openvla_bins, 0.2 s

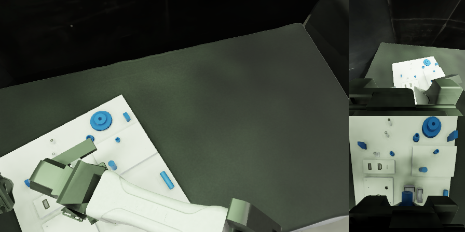R -147 212 653, -13 24 96, 84 -49 24, 29. L -326 136 516, -23 -35 91, 94 -31 12, 53. Camera 754, 0 -43 -90

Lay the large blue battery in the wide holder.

128 129 128 128 128 128 0 119 131 126 128 126 126 184
